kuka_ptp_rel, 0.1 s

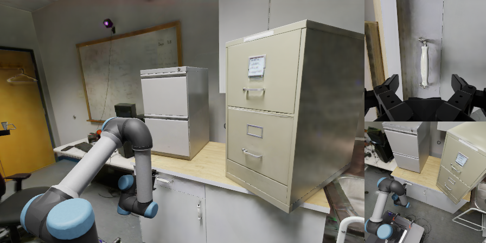R joints -174 -29 124 -247 -93 92, 585 186 -45, 88 5 -47, -47 -3 -88, 85. Camera -202 -540 591, 82 52 -22, 52 -85 -5

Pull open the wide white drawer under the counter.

GRIP(81.0)
